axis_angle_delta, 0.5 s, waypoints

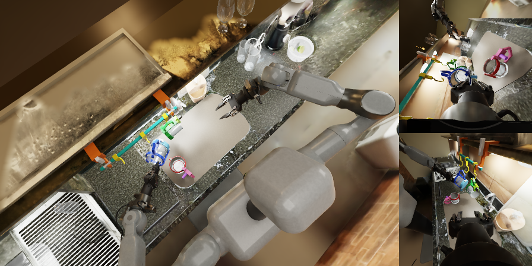R 389 -187 267, 20 67 -71, 96 -28 1, 49. L 395 183 169, 55 -77 -32, -45 5 -89, 10. Camera 132 133 1272, 23 -18 -96, -62 -79 0

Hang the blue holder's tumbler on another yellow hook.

right position: 0.0 0.0 0.0; rotation: 0.97 -0.17 -0.17 0.2; gripper: 4.9
left position: 0.8 0.0 0.2; rotation: -0.81 -0.49 0.33 2.1; gripper: 0.0
